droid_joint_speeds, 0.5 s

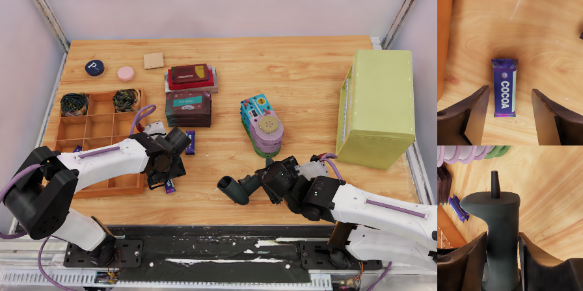R joints 58 56 26 -25 31 108, 186 -114 83, 70 16 -70, -58 -44 -68, 35. L joints -42 86 45 -36 -22 -60, 218 154 28, 41 13 -90, 35 -94 2, 48. Camera -187 -27 936, 48 3 -88, 1 -100 -3

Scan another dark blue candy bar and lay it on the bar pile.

[0.00, 0.00, 0.00, 0.00, 0.00, 0.00, 1.00, 0.00, 0.01, 0.00, 0.00, 0.00, 0.01, 0.78]
